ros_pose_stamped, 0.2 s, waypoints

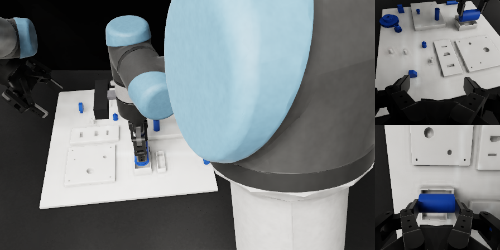R 458 68 68, 0 0 -100, 100 7 0, 55. L 599 287 85, -13 -69 -71, -98 19 0, 85. Camera -119 4 697, 71 -5 -70, -6 -100 1
right_pose: {position: {x: 0.4584, y: 0.0681, z: 0.0676}, orientation: {x: 0.680, y: 0.733, z: -0.002, w: 0.000}}
right_gripper: {position: 0.0545}
left_pose: {position: {x: 0.5985, y: 0.2870, z: 0.0853}, orientation: {x: 0.589, y: -0.711, z: 0.243, w: 0.295}}
left_gripper: {position: 0.0846}

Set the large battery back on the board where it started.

right_pose: {position: {x: 0.4608, y: 0.0695, z: 0.0919}, orientation: {x: 0.680, y: 0.733, z: 0.002, w: 0.002}}
right_gripper: {position: 0.0143}
left_pose: {position: {x: 0.5985, y: 0.2870, z: 0.0852}, orientation: {x: 0.589, y: -0.712, z: 0.244, w: 0.295}}
left_gripper: {position: 0.0847}
